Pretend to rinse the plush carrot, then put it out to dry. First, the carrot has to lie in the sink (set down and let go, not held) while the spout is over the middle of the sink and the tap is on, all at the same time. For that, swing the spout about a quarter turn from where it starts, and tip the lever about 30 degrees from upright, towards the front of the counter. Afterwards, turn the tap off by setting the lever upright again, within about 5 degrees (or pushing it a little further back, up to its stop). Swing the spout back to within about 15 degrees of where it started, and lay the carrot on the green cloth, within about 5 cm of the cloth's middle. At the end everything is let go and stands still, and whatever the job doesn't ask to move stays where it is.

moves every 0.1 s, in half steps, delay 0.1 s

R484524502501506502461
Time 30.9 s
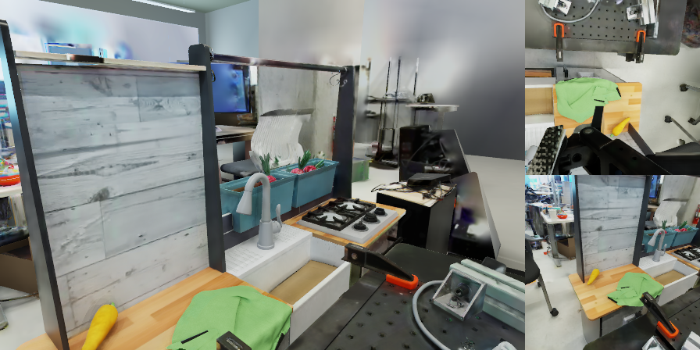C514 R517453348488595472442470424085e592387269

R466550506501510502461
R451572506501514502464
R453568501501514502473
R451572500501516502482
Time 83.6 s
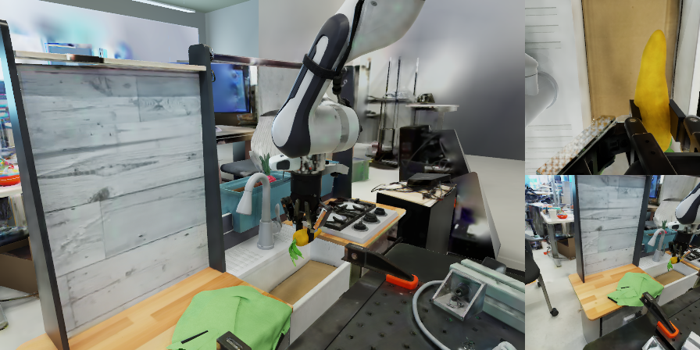C514 R522584430501600499575499433026e556439353

R499492503
R498494501
R500498500
hold
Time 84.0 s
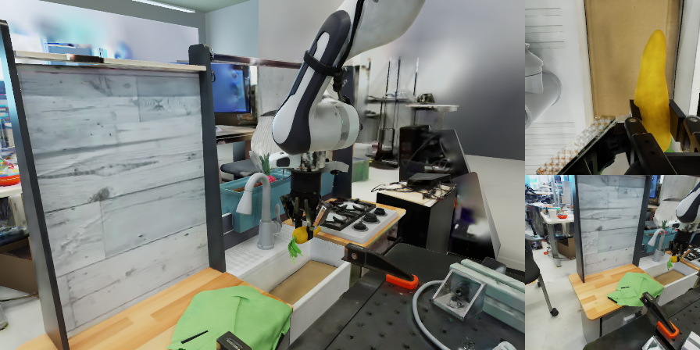C514 R522583431500600499575499433026e556438352

hold
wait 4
R481500479
R463500454
R447498433
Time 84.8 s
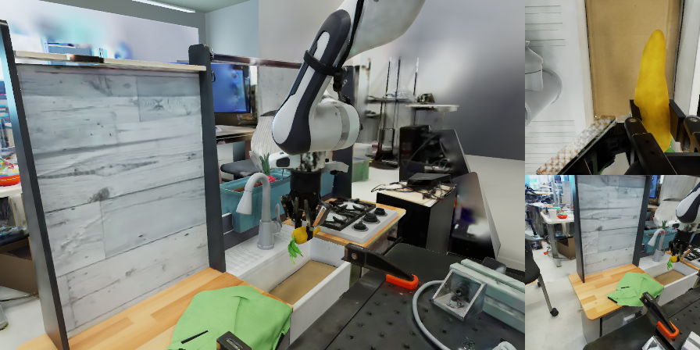C514 R521583430499600499575500434026e556438352

R452494437
R451490433
R452488430
R451488427
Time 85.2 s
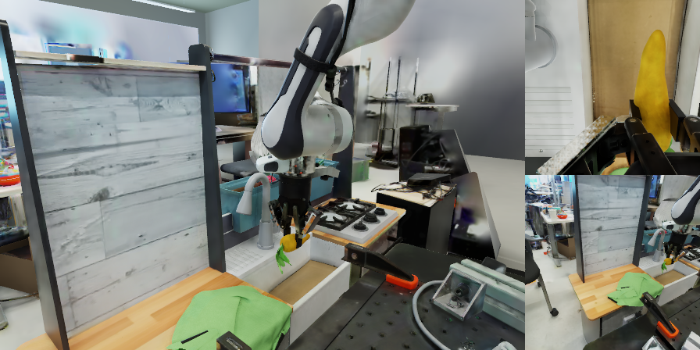C514 R513583420498600498576500435026e553435350

R460488440503504497490
R459488438503504497490
R459488437502504495490
R454488430502504495490
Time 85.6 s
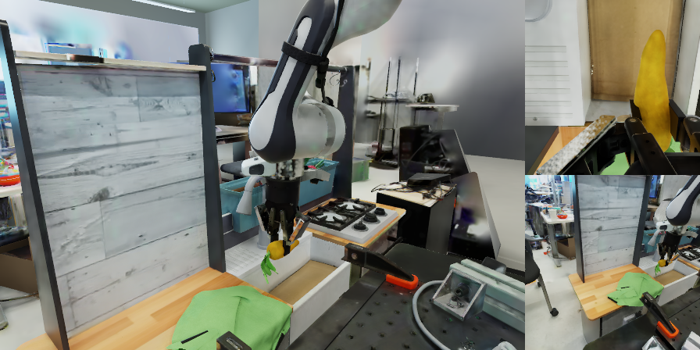C514 R505583410498600498577501436026e549431347

R462490444502504495490
R459490443502504495490
R459490443504504494490
R454488436505504496490
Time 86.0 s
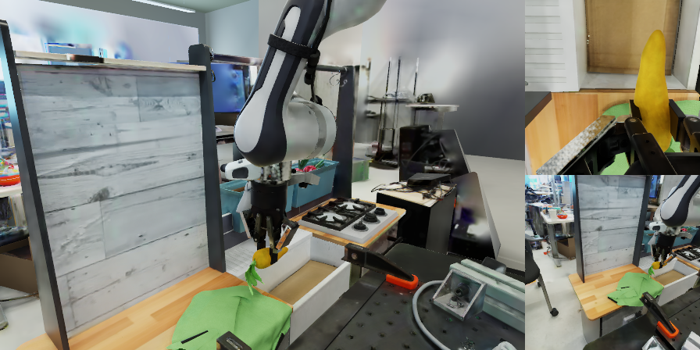C514 R498582400498600497577500436026e544429343

R463490448505504496490
R462490446504504494490
R460492447504504494490
R454494441504504494490
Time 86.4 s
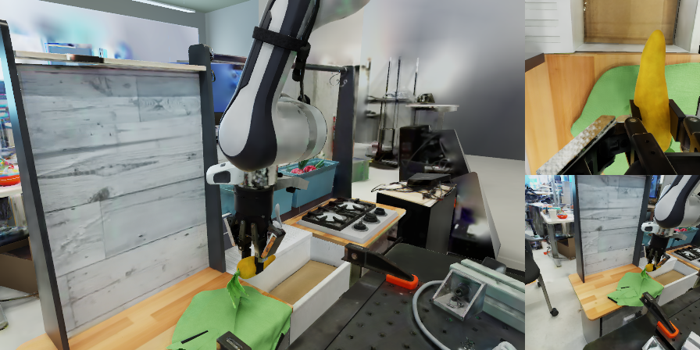C514 R491582390498600497577500436026e540426340

R450502436505504496490
R451510438505504496490
R464510456505504496490
R472520470505506496490
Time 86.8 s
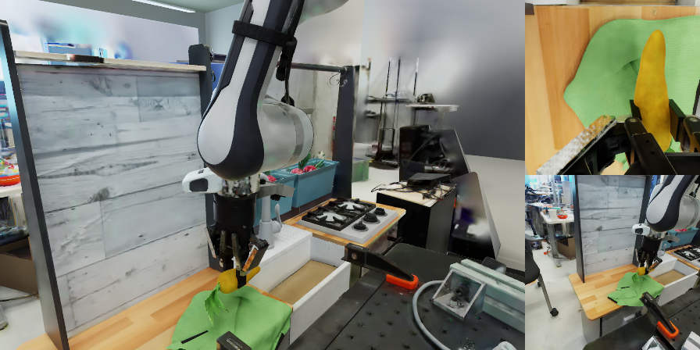C514 R482582379498600497577500437026e535426336

R478528483505506496490
R481534488505506496490
R485534495505506496490
R485536499505504496490
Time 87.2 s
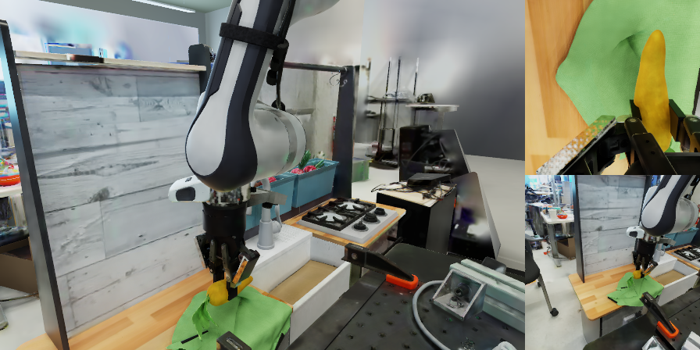C514 R479584373498600497577499437026e531426334

R484534504505504496490
R484532508506504498490
R483532511506504498490
R481532512506506498490
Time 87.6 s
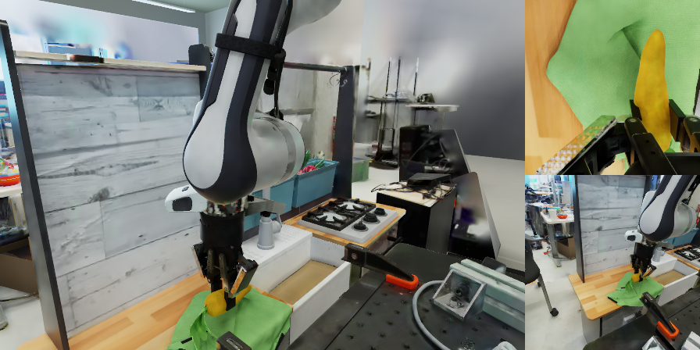C514 R479587371499600497577499437026e529428334

R481534512505506496490
R479534512505504496490
R480530514506504498490
R483524517506504498490
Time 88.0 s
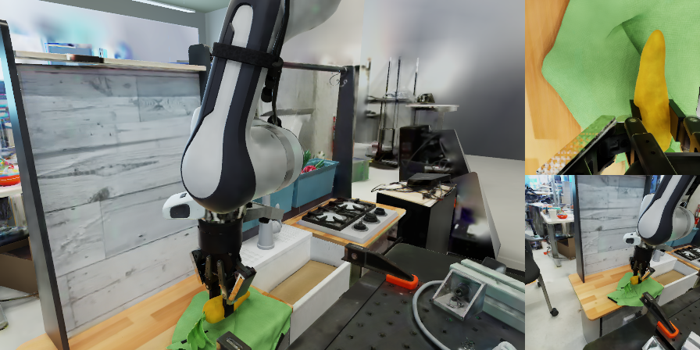C514 R478590370499600497577499436026e528430334

R486520518506504498490
R488516519505504496490
R488514519505504496490
R487514518505504496490
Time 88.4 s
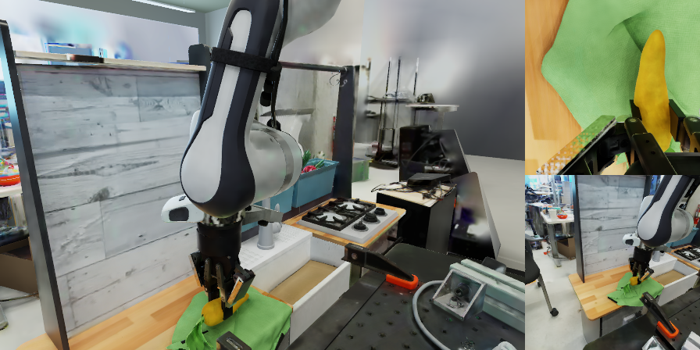C514 R478591370498600498577500436026e527431334

R488514513
R492512507
R498508505
R503504503
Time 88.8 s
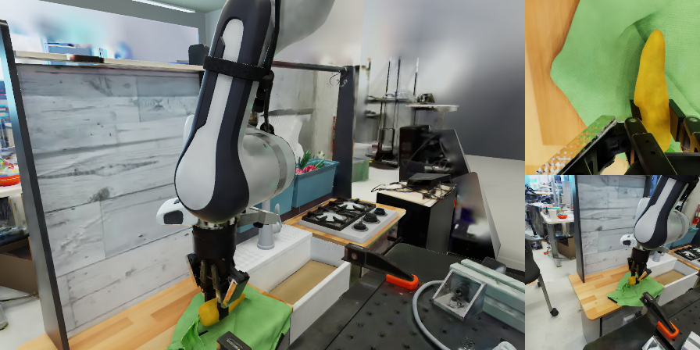C514 R476592372499600500576500435026e525433333

R505498502
R506496500
R504496499
R503496497
